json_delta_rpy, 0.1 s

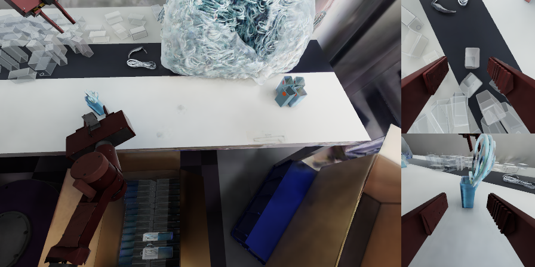R 561 -79 725, 16 94 -31, 99 -17 1, 54. L 675 329 778, 19 -46 -87, -92 -38 0, 55. Camera 622 -505 1169, 28 30 -91, 73 -68 0

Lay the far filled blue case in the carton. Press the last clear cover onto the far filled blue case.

{"right": {"position": {"x": 0.9, "y": 5.4, "z": -3.3}, "rotation": {"roll": 0.3, "pitch": 0.0, "yaw": 0.5}, "grip": 0.60}, "left": {"position": {"x": 0.8, "y": -5.6, "z": -3.8}, "rotation": {"roll": 0.0, "pitch": 0.0, "yaw": -0.5}, "grip": 0.54}}
